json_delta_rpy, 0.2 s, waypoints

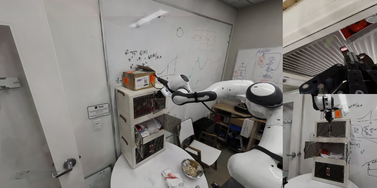R 771 -47 753, 75 24 -62, -7 -90 -42, 0. Camera -21 505 1105, 84 -44 -31, -47 -88 -2

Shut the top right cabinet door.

{"arm": {"position": {"x": 16.0, "y": 0.4, "z": 5.8}, "rotation": {"roll": -0.2, "pitch": -0.7, "yaw": -1.7}}}
